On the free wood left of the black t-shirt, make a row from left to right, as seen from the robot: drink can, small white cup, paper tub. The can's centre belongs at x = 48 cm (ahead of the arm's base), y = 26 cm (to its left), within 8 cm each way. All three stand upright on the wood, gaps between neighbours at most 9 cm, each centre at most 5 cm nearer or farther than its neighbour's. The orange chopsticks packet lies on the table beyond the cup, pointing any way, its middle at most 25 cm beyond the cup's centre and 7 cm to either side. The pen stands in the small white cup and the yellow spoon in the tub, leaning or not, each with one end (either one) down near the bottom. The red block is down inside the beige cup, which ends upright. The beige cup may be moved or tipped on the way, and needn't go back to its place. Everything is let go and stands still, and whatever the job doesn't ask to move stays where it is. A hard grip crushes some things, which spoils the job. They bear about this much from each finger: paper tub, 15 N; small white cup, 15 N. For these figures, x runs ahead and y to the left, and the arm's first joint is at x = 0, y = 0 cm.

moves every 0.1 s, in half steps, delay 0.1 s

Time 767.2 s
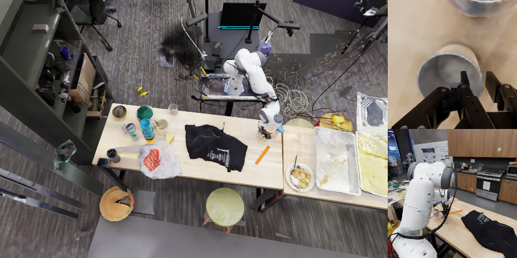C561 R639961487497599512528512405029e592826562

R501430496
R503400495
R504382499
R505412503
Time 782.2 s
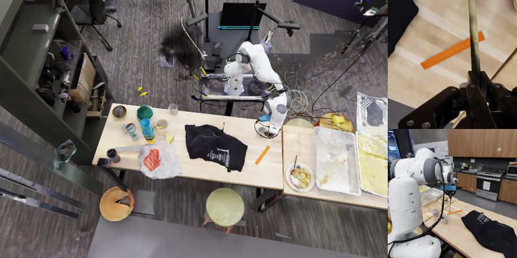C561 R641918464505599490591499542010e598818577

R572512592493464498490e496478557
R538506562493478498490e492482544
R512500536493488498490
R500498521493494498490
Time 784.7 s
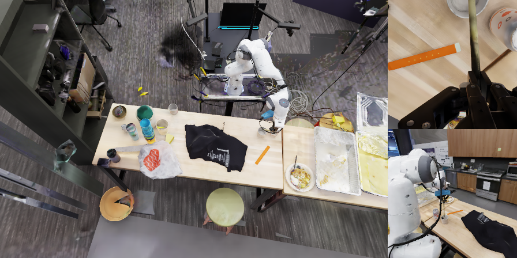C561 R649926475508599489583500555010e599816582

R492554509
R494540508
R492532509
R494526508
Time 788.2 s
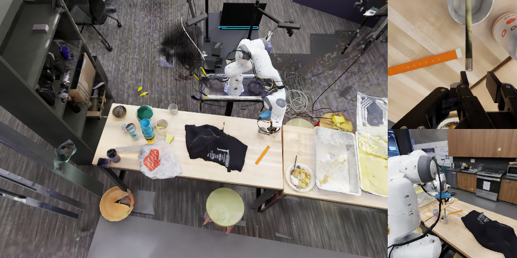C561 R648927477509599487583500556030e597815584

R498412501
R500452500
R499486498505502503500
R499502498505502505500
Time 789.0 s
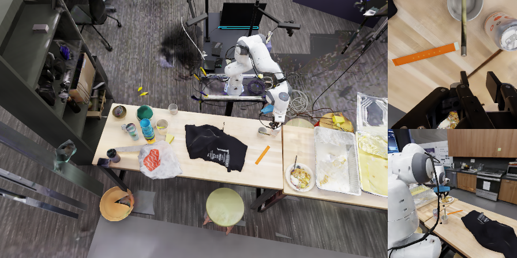C561 R647913479509599487583500556030e595813591

R502504491
R502504493
R501502496
hold
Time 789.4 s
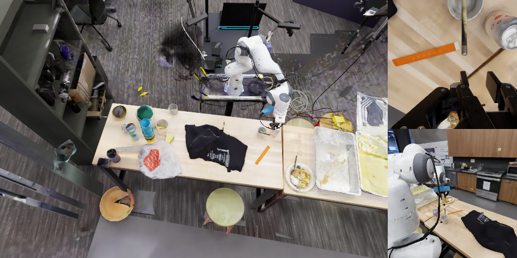C561 R648914478508599488583499556030e595813589

hold
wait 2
R494500500e498500501
R479502493e498500499
R460506482501502498500e496502493
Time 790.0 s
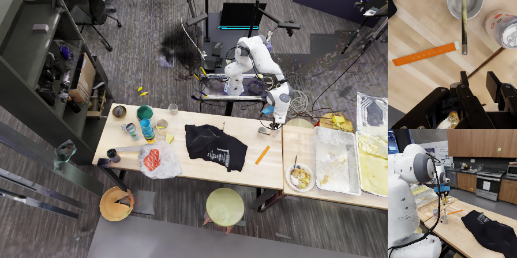C561 R648914477508599488583499555030e595813589

R435512469503502495500e492504486
R409518457506502492500e490506478
R390524448506500486500e485508469
R370526439505502482500e481510464
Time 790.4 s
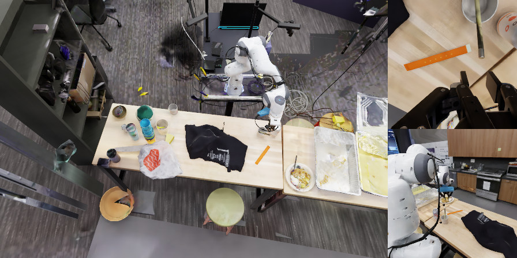C561 R635915472510599490585497552030e594814587

R351530437503502480500e476512459
R332530436500504479500e469514457
R316532438497504476500e460516455
R301532445493504475500e454518455
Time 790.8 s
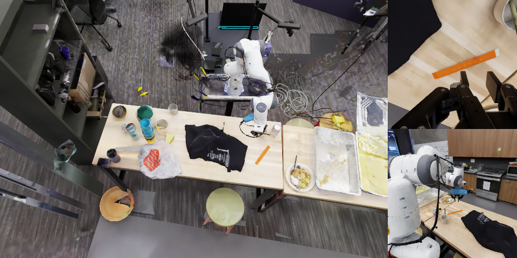C561 R608920463518598490587489548030e589815582

R285532453487506475500e446518457
R271532464482508474500e437520462
R258530476476510476500e430522466
R245528490471512479500e423524472
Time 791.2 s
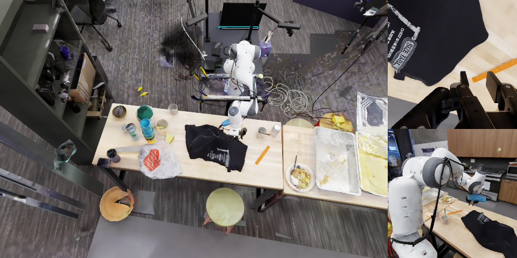C561 R571925458528594483588481543030e580818577

R235528505468514484500e417524480
R230526523463516488500e413526487
R229526542460516493500e412526496
R231524562460518499500e410526505
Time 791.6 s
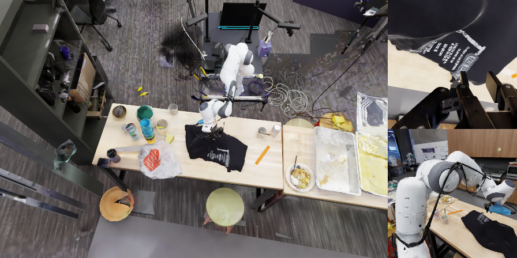C561 R528929463532588466591481536030e568821575

R236522580460520505500e410526513
R246520595461520509500e413526523
R259518609462522513500e416526528
R275516616465522516500e422526533
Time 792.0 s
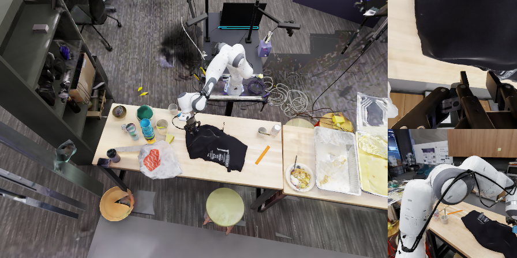C561 R492932477526582449595488529030e557824577

R295514621468522520500e429524537
R316514621471520521500e436522539
R340512617475518522500e445520539
R364510607479516521500e452518537
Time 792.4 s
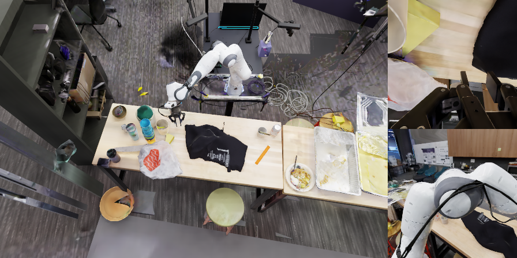C561 R461934498512575435598499518030e547827583

R391508592482514518500e461516532
R418506569486510516500e470512525
R446504543489508512500e480508518
R468504520492504509500e488506510
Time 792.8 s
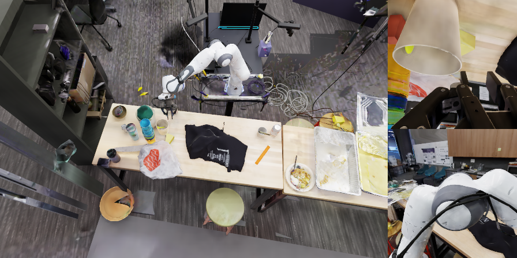C561 R444935513502571430599507510030e541829588

R485502504495502505500
R492502500495500505500
R492502500495500505500
R492502502495500505500
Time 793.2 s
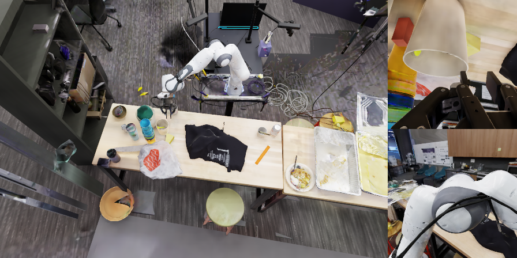C561 R443935514501570429599509509030e540829588

R490502503495502505500
R493504504
R493504506
R495504505
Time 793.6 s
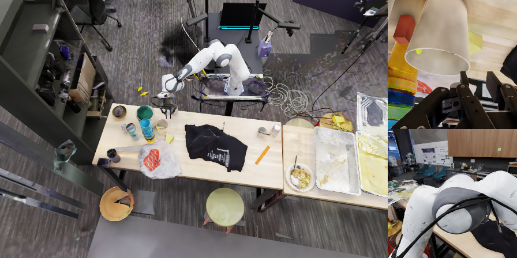C561 R442935514500569427599510509030e540830588

R499502502
hold
hold
hold
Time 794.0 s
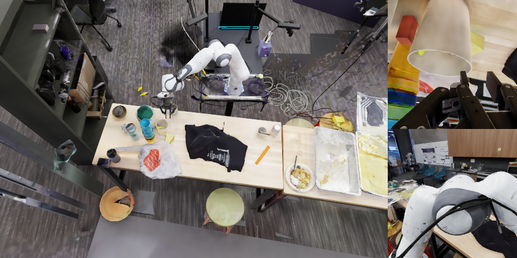C561 R441935514499569427599511509030e540830589

R503502503
R503500503
R503500503
hold
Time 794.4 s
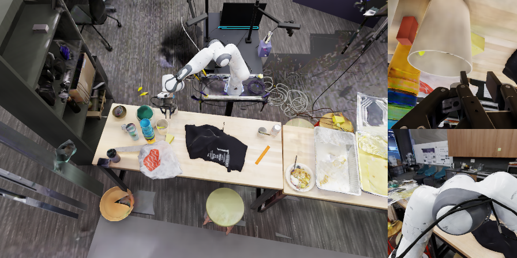C561 R441935514498569427599511508030e540830589

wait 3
R499514484
R498526471
R496532466
R495538462
R491538463
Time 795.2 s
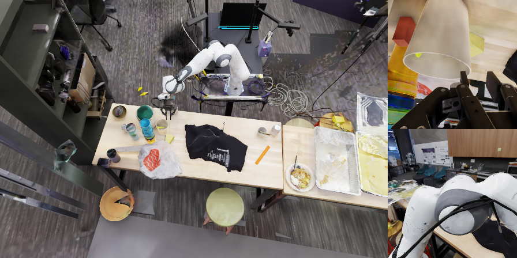C561 R442938512498569428599511508030e539830588

R486534465
R482528468
R482522472
R484526473
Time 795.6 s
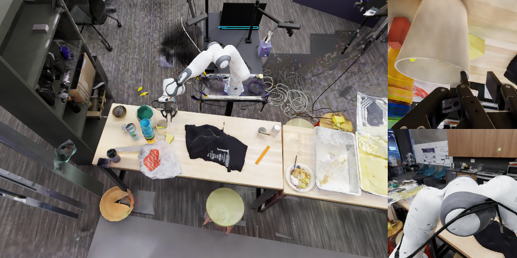C561 R443941508498569428599511508030e538832586

R486528473
R486526473
R484524471
R483518478
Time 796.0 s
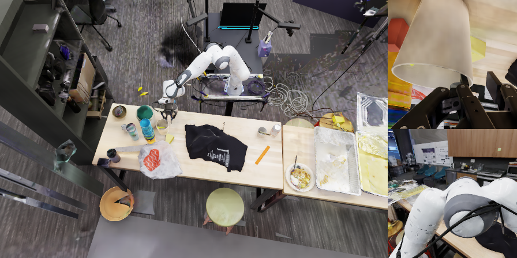C561 R443944506498569428599510508030e537834585

R484514482
R483510484
R485506485
R485506485
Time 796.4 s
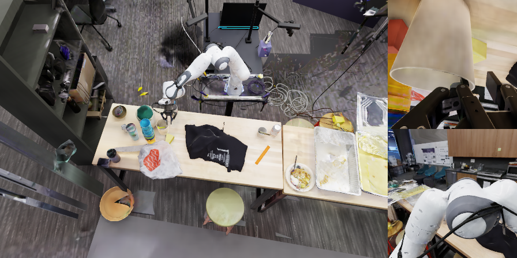C561 R443945505499569428599510508030e536835584

R486506487
R488506489
R491506492
R495504495
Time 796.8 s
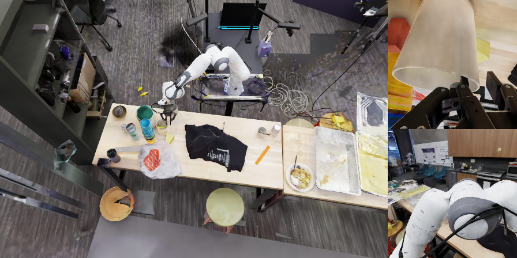C561 R441945504498569428599511508030e535836583

hold
hold
hold
hold
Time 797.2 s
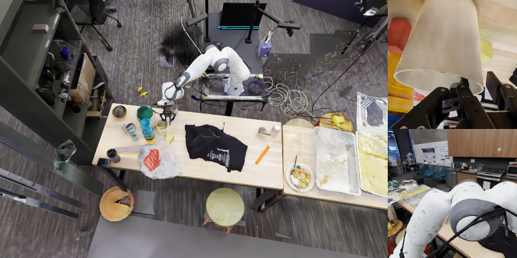C561 R441946503498569428599511508030e534837583

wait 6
R502498501502500499471
R502498501502500499471
R502498501502500499474
R502496501502500499484
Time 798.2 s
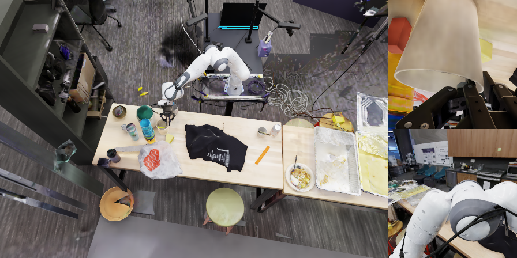C561 R440946503498569428599511508011e535837583

R503470503512500499493
R502444508525500499494
R503418512535500498494
R504402513539502499494
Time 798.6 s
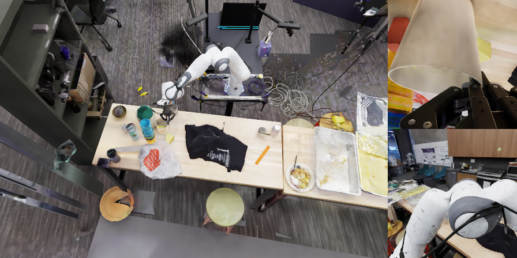C561 R441943504499573432599511510006e537835583

R507402525544502500494
R511410538546500499494
R520436561548498499494
R527458580550496500494
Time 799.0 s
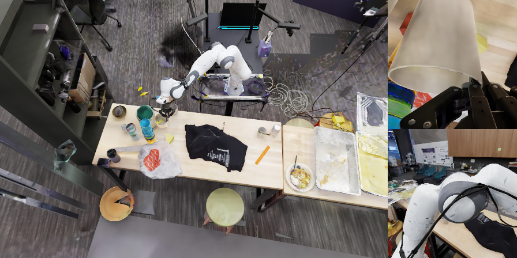C561 R441928506496586448599512512006e544829582

R531484595550494500494
R538502604548494501494
R543510608546492501494
R546512610547492503494
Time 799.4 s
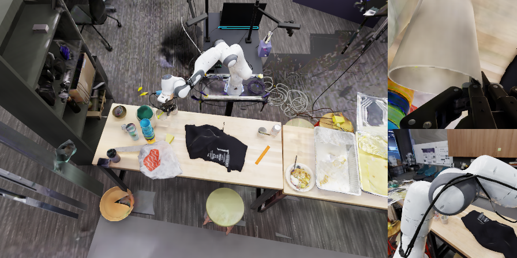C561 R443924517495595469597512519006e550825583

R550510608545492504494
R552506608545492504494
R552504608545492504494
R550502610545494504494
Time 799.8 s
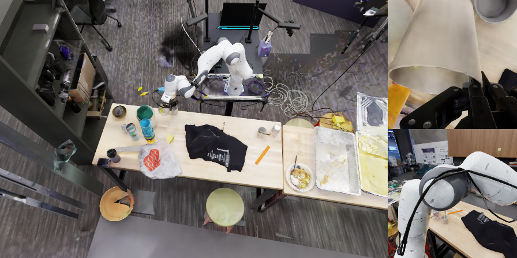C561 R447926530492599490596511528006e554822585

R548502611545494506494
R548502611543494506494
R548502609543494506494
R546502610546494508494
